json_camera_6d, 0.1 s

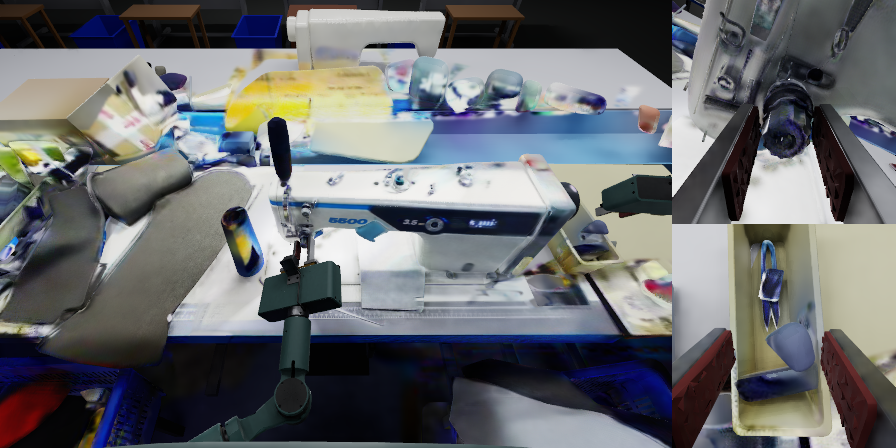R 578 -25 667, 3 21 98, 100 7 -5, 38. L -65 44 657, 1 -77 64, 89 -29 -35, 23. Base. Camera 656, 0 -64 -77
{"right": {"position": [0.578, -0.025, 0.667], "rotation": [0.079, -0.975, 0.210, 0.996, 0.071, -0.048], "gripper": 0.038}, "left": {"position": [-0.065, 0.044, 0.657], "rotation": [-0.456, -0.569, -0.684, 0.890, -0.287, -0.354], "gripper": 0.023}, "base": [0.000, 0.000, 0.000]}

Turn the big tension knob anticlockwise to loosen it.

{"right": {"position": [0.579, -0.025, 0.666], "rotation": [0.079, -0.975, 0.210, 0.996, 0.071, -0.048], "gripper": 0.038}, "left": {"position": [-0.065, 0.044, 0.657], "rotation": [-0.648, -0.488, -0.585, 0.761, -0.412, -0.501], "gripper": 0.009}, "base": [0.000, 0.000, 0.000]}
